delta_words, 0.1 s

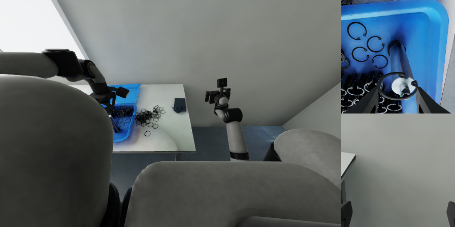R 271 329 527, 1 11 99, 99 -16 1, 89. L -294 308 342, -4 100 -8, -2 -8 -100, 35. Base. Camera 478, 0 71 71, 100 1 0

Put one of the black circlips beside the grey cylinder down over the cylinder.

R tipaway 0 L left 15 near 3 tipnear 2 tipright 2 close 3 B500500500
